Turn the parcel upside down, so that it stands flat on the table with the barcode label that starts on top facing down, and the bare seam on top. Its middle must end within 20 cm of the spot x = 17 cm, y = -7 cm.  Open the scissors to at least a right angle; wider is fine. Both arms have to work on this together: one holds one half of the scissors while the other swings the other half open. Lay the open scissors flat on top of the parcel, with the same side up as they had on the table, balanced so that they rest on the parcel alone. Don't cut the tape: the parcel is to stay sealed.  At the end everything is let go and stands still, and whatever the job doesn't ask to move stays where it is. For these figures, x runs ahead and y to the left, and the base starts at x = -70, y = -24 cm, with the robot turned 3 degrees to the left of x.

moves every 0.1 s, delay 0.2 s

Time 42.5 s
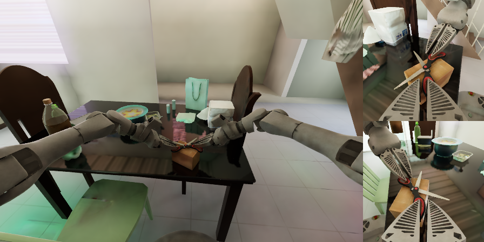C530 R521632410427562529538501592016e602571303 L494633407575561526534499406015e403555305 E500530

R500498499 L499498500
R500496499 L499496500
R502492499 L497491500
R504487499 L497487499
R506477499 L495479498
R507471498 L493473497
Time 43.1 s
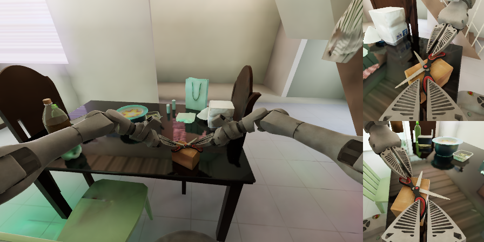C530 R521631409428563529538501593016e603571303 L493632406574561526534499406015e402553305 E500530

R511463497500500501540 L488464497500500499540
R513458495500500501540 L486460496500500500540
R514457496500500501540 L485460496501500500540
R514461496500500501540 L486462496501500500540
R510470497500500501540 L489473497500499500540
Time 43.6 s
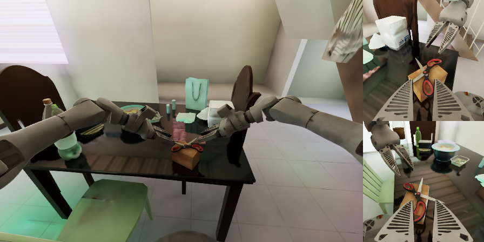C530 R526616407427563529538501593056e609565302 L488617404575561526534499406055e397548302 E500530

R506479498500500500540 L493481498500500500540
R502488499500500500527 L497491499500500500529
R500493500500500501513e500502499 L499495500500500500515
R499496500e499504499 L500498500500500500505
R499501498 L501498500
